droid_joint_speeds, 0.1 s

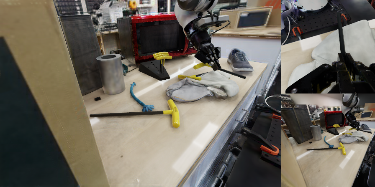R joints -35 20 28 -115 0 88 13, 380 -28 84, -69 22 -69, 33 94 -2, 10. Camera 197 570 292, 65 -58 -49, -70 -71 -7

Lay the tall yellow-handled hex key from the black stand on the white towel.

[0.01, 0.00, -0.01, 0.00, 0.00, 0.00, -0.05, 1.00]
